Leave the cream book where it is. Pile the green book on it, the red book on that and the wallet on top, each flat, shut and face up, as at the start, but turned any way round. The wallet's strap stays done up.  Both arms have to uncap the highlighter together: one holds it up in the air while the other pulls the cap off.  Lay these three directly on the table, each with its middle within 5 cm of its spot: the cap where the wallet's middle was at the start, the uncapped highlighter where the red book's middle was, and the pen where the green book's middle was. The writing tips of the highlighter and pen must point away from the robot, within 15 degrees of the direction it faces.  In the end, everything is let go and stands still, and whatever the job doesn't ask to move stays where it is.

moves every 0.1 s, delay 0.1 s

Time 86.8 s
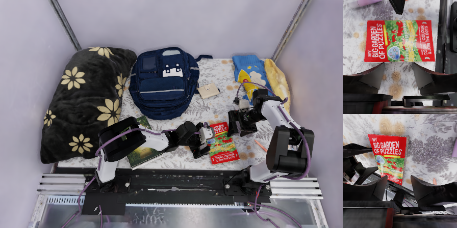C559 R569720353460591510590538521074 L539731345585551515518500402086

L509500500500496495500
L507500500500496496500
L505500499500497497500
L504501499500497498500
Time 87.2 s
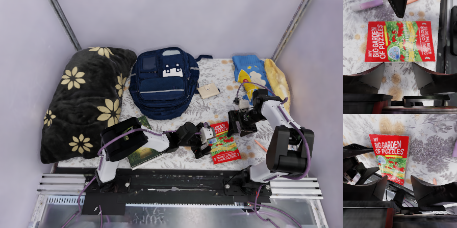C559 R569720353459591510590538520074 L541731346586548517519500402086

L504501499500497498500
L504501499500497498500
L503501499500498498500
hold
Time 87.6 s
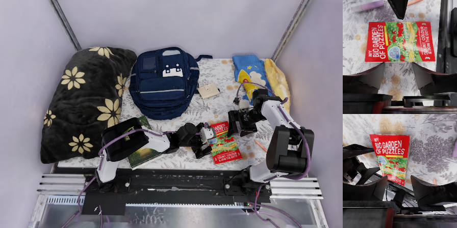C559 R569720353459591510590538520074 L542731346586547518521500402086

hold
L499501499
L498501499
L498501499
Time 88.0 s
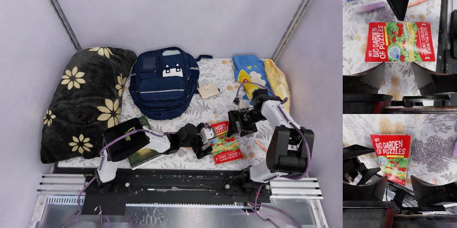C559 R569720353459591510590538520074 L542731346587546519522500402086

L498501499
L498501499
L498501499
L498501499
R498507499 L498502498
R496513498 L498504498
R496520497 L498506497
R497521500 L498507496
R497519504503500499500 L499509496
R498514507504499499500 L499509496
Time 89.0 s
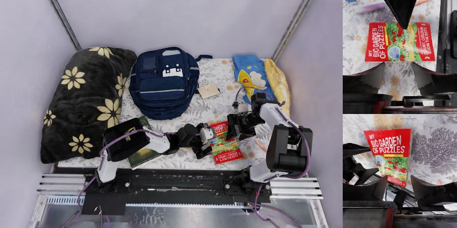C559 R568725351459591507590539518074 L542731346587545519522500402086

R498512508505499499500 L498510495
R499511507504499499500 L497511495
R499511506503499499500 L497511495499500503500
R499510505503499499500 L497512495499500503500
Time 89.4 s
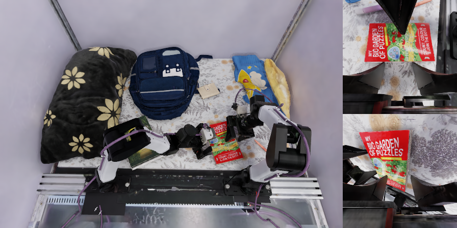C559 R568728351459591509590539518074 L542731345588544520522500402086

R499509505503499499500 L497512495499500503500
R499509505503499499500 L497512496499501504500
R499506505503498499500 L496512496499501504500
R499504505502498499500 L496512496499501504500
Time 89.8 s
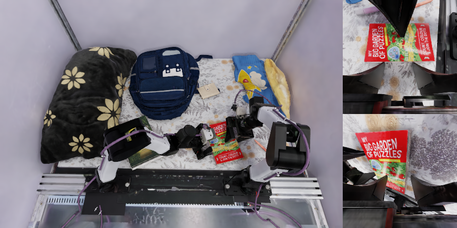C559 R568730351459591509591539518074 L543731345588543520522500403086

R499504504502498499500 L496512496498501504500
R498504504502498499500 L496512496498501504500
R498504504502498499500 L496511496498501504500
R499504504502498499500 L495511496499501504500
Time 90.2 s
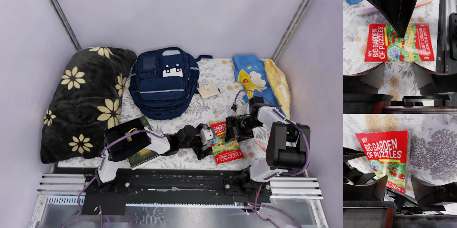C559 R568730351459591509591539517074 L543731345588543520522500403086

R499504504502498499500 L495511497498501504500
R498504504502498499500 L495511496498501504500
R498504504502498499500 L495511496498500504500
R498504504502498499500 L495511496498501504500
R498504504502498499500 L495511496498501504500
R499504504503498499500 L495511496498501504500
R499504504503498499500 L495511496498500504500
R501499505502498499500 L496507497498501504500
R504494505502498499500 L497502497498501504500
R498494504 L497502497498501504500
R492494502 L497503497498501504500
R486493502502498501500 L497503497498501504500
R482493500502498502500 L497503497498501504500
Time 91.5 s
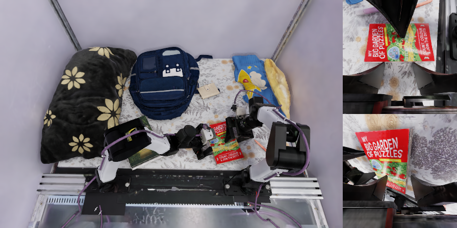C559 R567730351459591508590539518074 L543731345588543520522500403086

R483492499501499503500 L497502497498501504500
R483491498501500506500 L497502497498501504500
R482488497501500508500 L498502497499501504495
R480485496500500509500 L498501497499501503495
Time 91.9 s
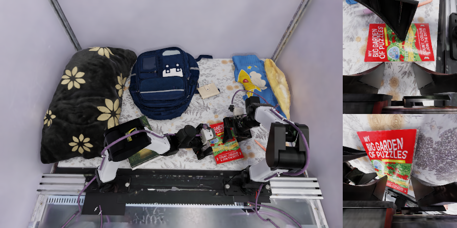C559 R566730350460592507591538518075 L543731345588543520522500403085

R480479496501500508492 L498501497499500503493
R480474496501500507492 L498501498499500503500
R480469497503499506485 L498501498499500503494
R478465496502499506490 L498502498498500503495
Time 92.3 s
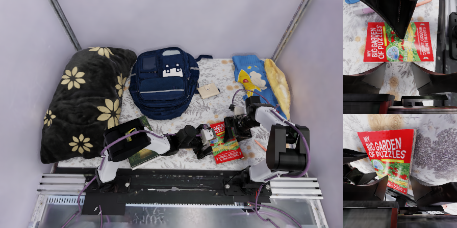C559 R566729351463592509592535518067 L543731345588544520522500402079

R477460495501499507483 L498501499499500503493
R475458494500499508489 L498501499499500502495
R472455492499500511481 L498500499499500502493
R470454491498500513488 L497501498499500502495
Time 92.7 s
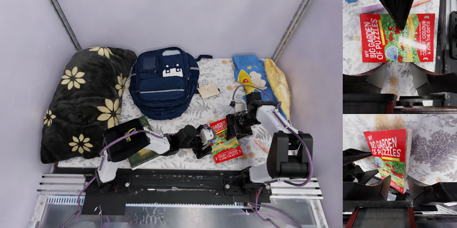C559 R567722351467594512593530519052 L542731345587545520522500403073

R466455490498500513481 L497501498499500502493
R462457488498499514488 L496501498499500502495
R460462487498499511488 L496501498499500501493
R458467486498498509494 L496501498499500501495
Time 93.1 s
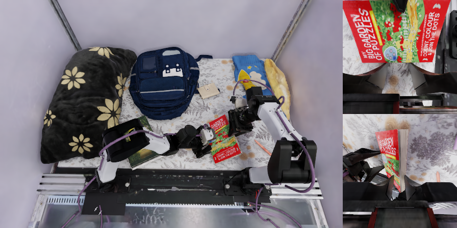C559 R564711351467594514593530519032 L542731345587546520522500403066

R456473486497499506493 L495501498499501501493
R457477487497499504495 L495500498499501501495
R458483487497500501500 L495500498499501501493
R460488488497501498500 L496500498499500500495
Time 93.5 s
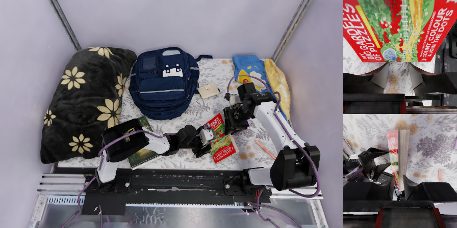C559 R558705350471595515594525522027 L542731344586546520522500402060

R464493490499501493500 L487494496
R470498492500502488500 L477488494
R477503495501503485500 L466480492
R486506498501504482500 L460472492
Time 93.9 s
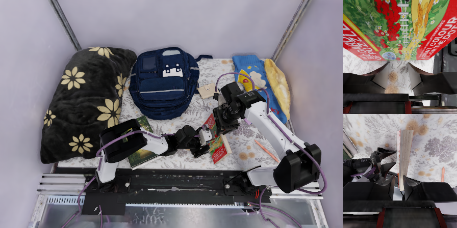C559 R547702347479596516595517526026 L538731343586548519522500402056

R492508500502505482500 L462464493
R494508501502505482500 L465456497502500495500
R495509501503504482500 L469448501503500492500
R495509501503504481500 L471443502505500490500
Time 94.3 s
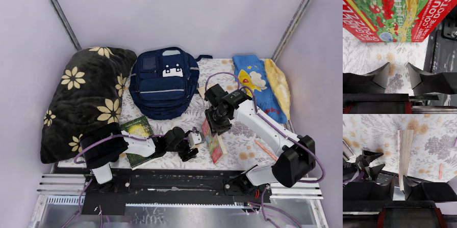C559 R543702346492598517597503525026 L524729338582555516522497402056

R498509502503504485500 L483452504506500489500
R499509503503504485506 L481455503506501490500
R499509503504504484506 L479458502505501492500
R497510503504503482505 L471455501505501492500
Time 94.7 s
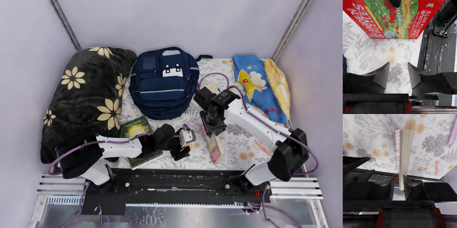C559 R541702346505598519597490524029 L515720336583554517522496403056

R497509503504502485500 L480456503506500491500
R496509502504503487500 L479456507506499491500
R494509502504503488500 L476462512505497494500
R492509502504503487500 L471464516504495496500
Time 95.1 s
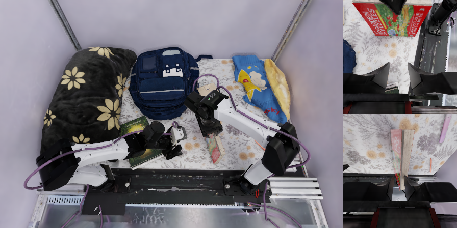C559 R540703346520596522594475523031 L507712335583553518523496403056

R490509501504503487505 L470459523505492495504
R489508502504503488505 L472457527506491495500
R487508501504503489500 L474456533506489496500
R489506502504503493500 L486457528507492494500
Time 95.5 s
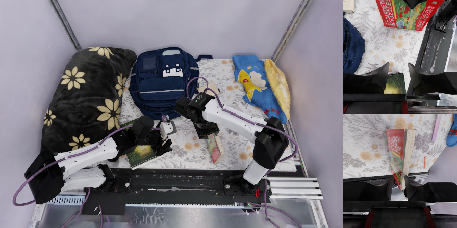C559 R539704346534591523589460523037 L495709340578557524533495406059

R490504501504503494500 L486454529508492494500
R492502502505503494500 L483454531508492494500
R491500501505502492500 L477450537509489495500
R492499501505501494500 L486452532510492493500
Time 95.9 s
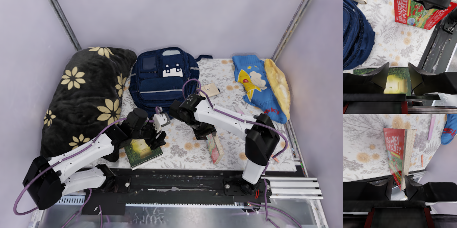C559 R538704345543587524585452522037 L487705346573561531544494410060

R496497502505501495513 L486452530510493494507
R500496503505501496513 L483452531510492494507
R501494504505500496510 L476449538510489495505
R502493505504499496500 L484454533511492495500
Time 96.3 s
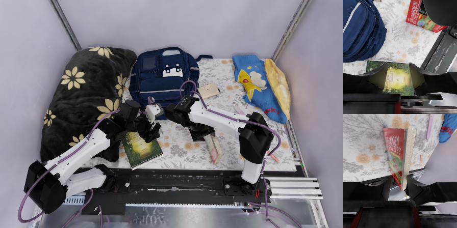C559 R537705345547585524583448520049 L480700353568563538553494416066

R506491506504499498514 L484457531510493496500
R509490507504498500514 L481459531509493497500
R513489508503498501511 L474456538509490498500
R512489507503498501500 L481457533510492497500
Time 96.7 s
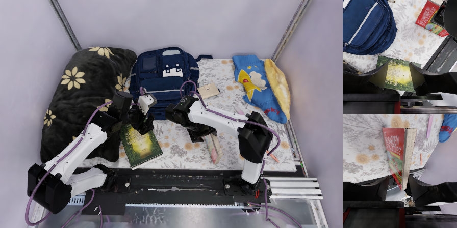C559 R538705345548585524583448520063 L471694361560566545564494423066

R514489507503498504510 L479457527510491498506
R514490507503497507510 L475458523508489499506
R513491506503497507508 L473459522508488500505
R508496506503496513496 L467456521508485501500
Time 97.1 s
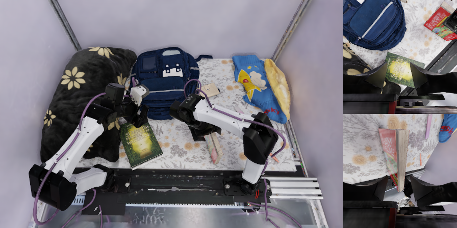C559 R541705346545586523585450519072 L465690365555568549570494429071

R502502506502496518500 L463459515506482503500
R500504505502495516500 L468463513506484503500
R496505506502496520494 L464462512505482504506
R492507508503495523495 L461464511504480504506
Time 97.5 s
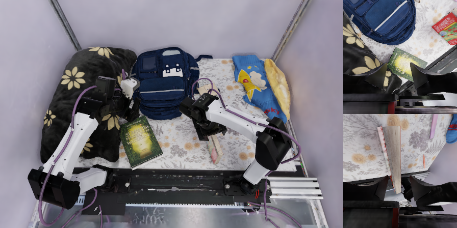C559 R544706346533592522591463519067 L455683367544572554580496440073

R492506507503495520500 L466467512505482503500
R492506508503496522494 L462465511504480503500
R489506510504496524494 L460464510503479503500
R490506508504496520495 L465466511505481502500
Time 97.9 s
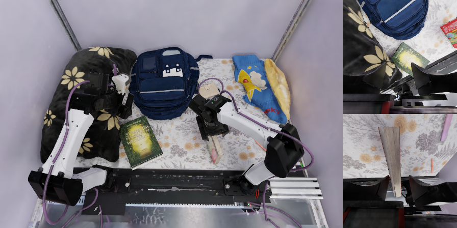C559 R544710346515597521596481520059 L445679367531578555589497454078

R489503509504496518486 L462465511504480503506
R486500510505495516486 L461466507503480503506
R487500509505496513490 L465467509504482502500
R490498507505497509479 L465468509505482502500
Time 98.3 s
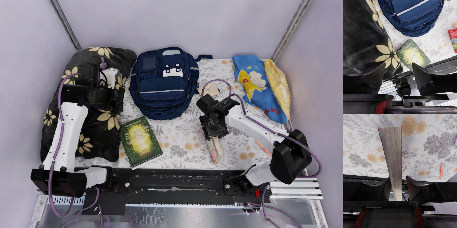C559 R543712346502598521598494520045 L436675367520582554595497468083

R490495507506497506479 L469471507505484502500
R491494507506497505485 L470470508505485502500
R493494506505498504500 L473471509506486503500
R494494505505498503500 L479475509507489503500
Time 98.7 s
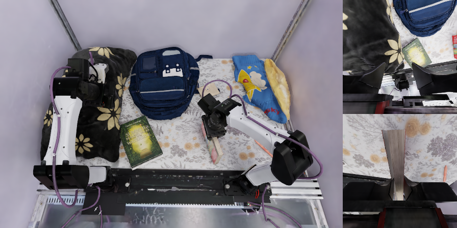C559 R541713347498598521598498520025 L428671367511585551599498483083

R495494505505498502487 L481476508508491502500
R495494505505498502487 L482476509509491502500
R494494505505498502490 L482475510510491502500
R494494505505498502493 L483475511510492502500
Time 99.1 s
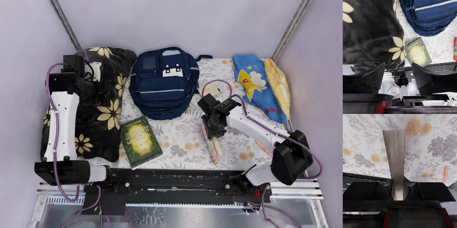C559 R541713347497598521598498521020 L425670366508587548599498488083

R494494505505498502493 L483476511510492502500
R494494505505499502493 L482476512510492503500
R496495505504500502490 L485478512510493503500
R498496504503500501490 L488478512511494503500
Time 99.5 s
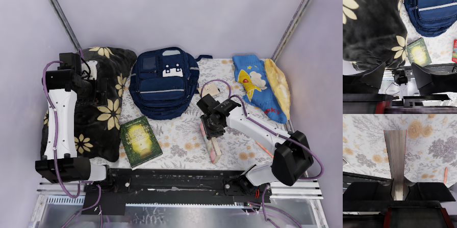C559 R540712347495597523597499523020 L423668366505588547600498493083

R501498503 L489479512511495502500
R501499502 L490479512512496502500
R502499501 L490479513512496502500
R501499501 L491480513512497503500
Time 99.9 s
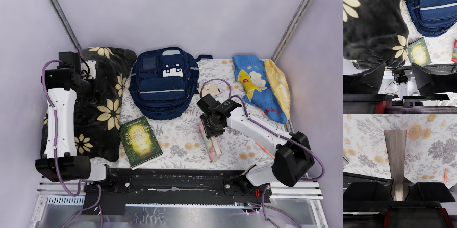C559 R539712348495597525597500523020 L422668366504589546600498494083

L493481512512497502500
L495485511510498502500
L496488509508499502500
L498491506506499501500
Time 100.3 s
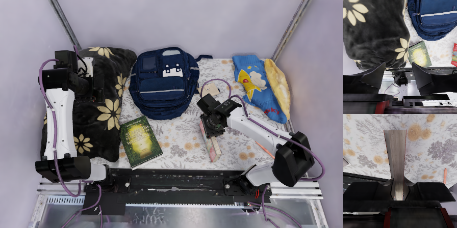C559 R540712348495597525597499523020 L420665368502586552600500497083

L499495503504500501500
hold
hold
L500504499
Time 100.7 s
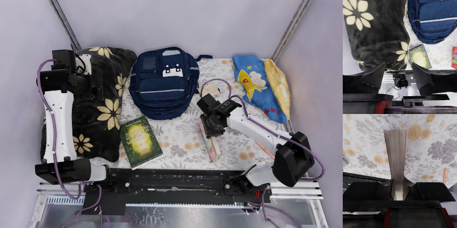C559 R540712348495597525597499523020 L420662370501582557600501497083

L500505499
L500505499
L500505499
L500505499
L500505499
L500505499
L500504499
L500502499
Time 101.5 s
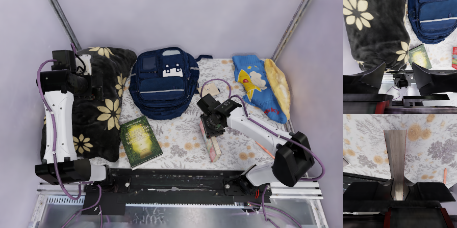C559 R540712348495597525597499523020 L420663369501582557600501497083

L500501500
L501501500
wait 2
R499492500
R499483500
R489465500499500503490
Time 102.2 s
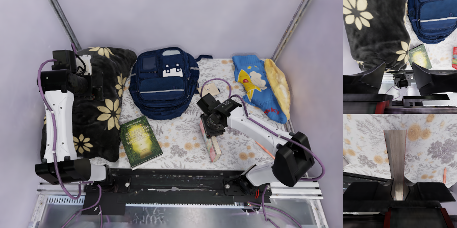C559 R539710348495597525597499523020 L420663370501583556600501498083

R481452498498499505490
R470446495496498508490
R461448491493496509490
R455459487489495510490
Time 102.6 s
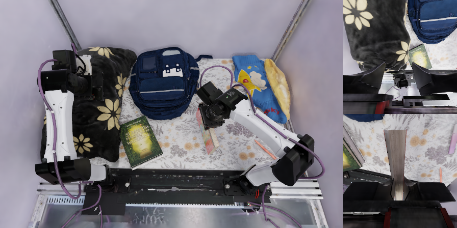C559 R533693351487594531597505524020 L420663370501583556600501498083

R451466485487495510490
R450483485487495511490
R449495486488496512490
R450505487488496512490
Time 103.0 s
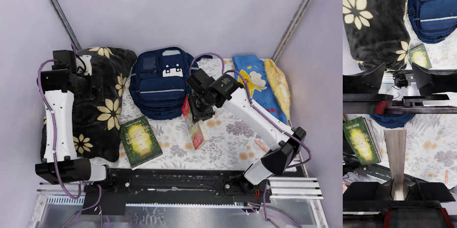C559 R519680351476594526594517529020 L420663369501583555600501498083

R447508490489496513490
R441507494491496516490
R437506497492495518490
R448503498494496516490
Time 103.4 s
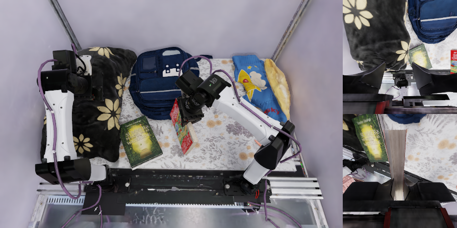C559 R506682348467593516591528530020 L420663369501583555600501498083

R446502499494496516490
R444501499494496517490
R438501498493495518490
R447501498494495516490
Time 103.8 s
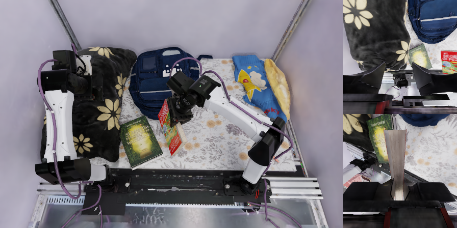C559 R496683348459590512588536531020 L420663369501583555600501498083

R446501497494495516490
R445500496493495517490
R437498496493494519490
R446498496494495517490
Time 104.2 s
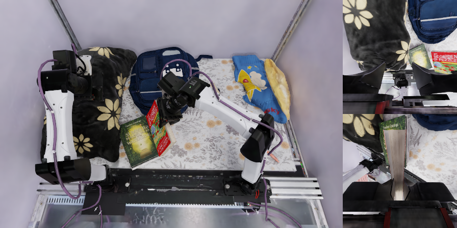C559 R485685348450586507583545531020 L420663369501583555600501498083

R446499495493495518490
R445498495492494518490
R439497495492494520490
R439506495492493519490
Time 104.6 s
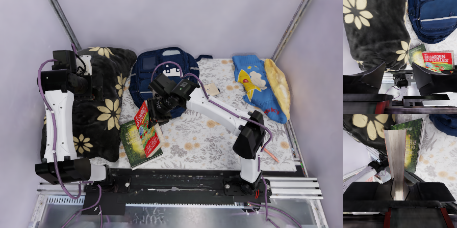C559 R473686348442581503578555531020 L420663369501583555600501498083

R444514493492493518490
R459521493494494515490
R471527494496495513490
R481531493496496510490
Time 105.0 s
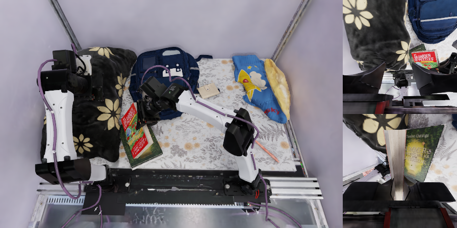C559 R461691349434575498571563531020 L420663369501583556600501498083

R486530493497496508490
R485519493497496508490
R484512494498496509490
R485506493498496508514
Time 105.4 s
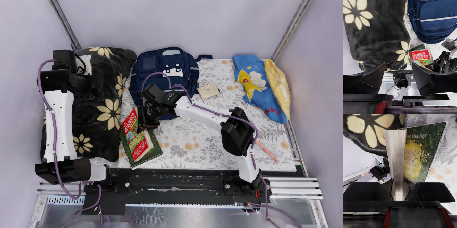C559 R460700349433574498570564530020 L420663369501583556600501498083

R487507491497496507512
R490507491496495506523
R493510491496496505513
R501519494496496504518
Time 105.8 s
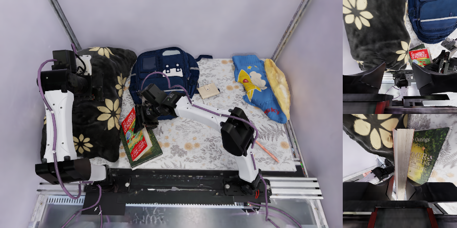C559 R459699349430572498568567531043 L420663369501583556600501498083

R508527497496496503510
R516532501496496502513
R519530505497496504507
R520523508499496505508
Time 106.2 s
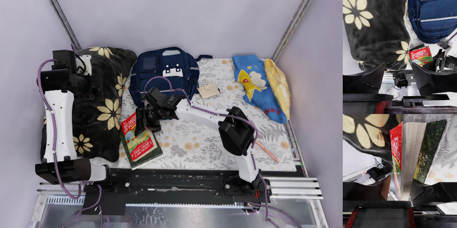C559 R462707349432573496570566529055 L420663369501583556600501498083

R519517508500495506500
R518503507502495507500
R518494507503494506500
R524481508505495499500
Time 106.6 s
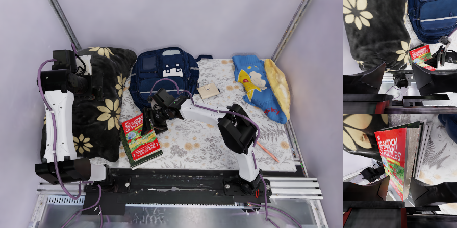C559 R469713353432573495569566528061 L420663369501583556600501498083

R526468509507495493500
R523461505507495491500
R520459505508496492500
R518476498504497493500
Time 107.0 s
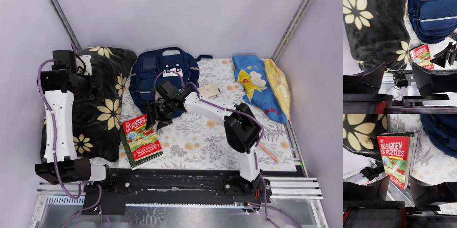C559 R473705358436576499572561533061 L420663369501583556600501498083

R517495494500498493500
R512506493498498495500
R508507495498498497500
R505504497
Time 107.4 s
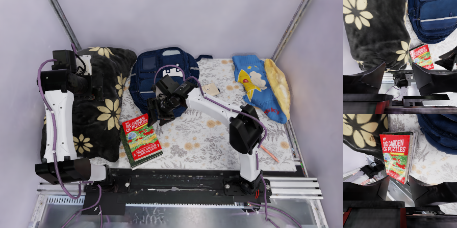C559 R477700358440580501575556535061 L420663369501583556600501498083

R503504497
R502503497
R501503497
R501503497
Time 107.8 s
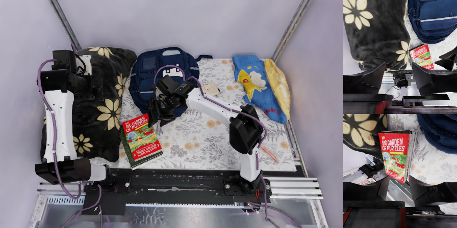C559 R477701358440580500575556536061 L420663369501583556600501498083

R501502497
R501502497
R500501497
hold
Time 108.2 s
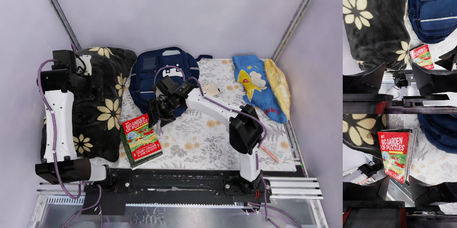C559 R477701357441580499575556536061 L420663369501583556600501498083

hold
hold
hold
hold
